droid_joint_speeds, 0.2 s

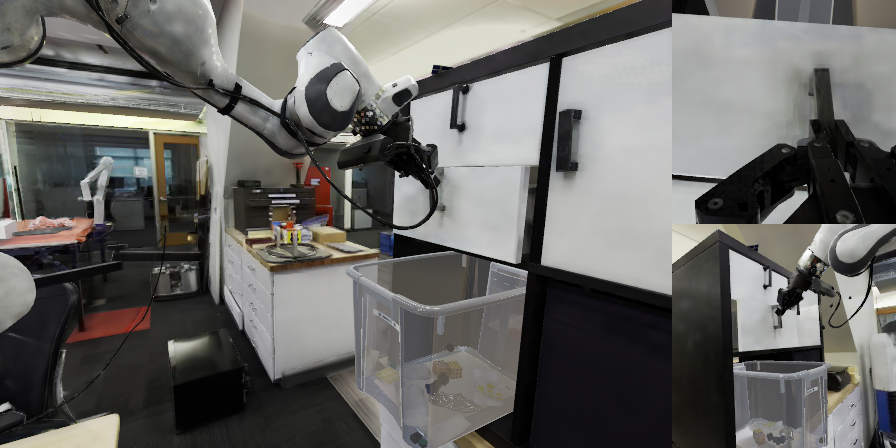R joints -28 -1 30 -113 -15 161 13, 724 28 533, 75 -7 -66, 2 100 -8, 14. Camera 227 -454 542, 49 86 -15, 87 -49 2

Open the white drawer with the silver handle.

[0.07, -0.23, -0.07, -0.23, 0.21, 0.03, -0.13, 1.00]
